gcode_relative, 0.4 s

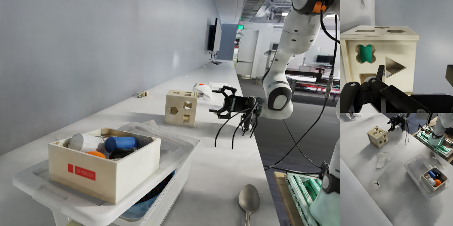R 417 -361 124, 99 14 3, -3 1 100, 88. Camera 354 611 341, 24 -93 -29, -96 -27 7

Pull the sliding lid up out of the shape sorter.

G91 G1 X-0.3 Y0.1 Z-1.0 A0.1 B0.3 C0.2 S88.3
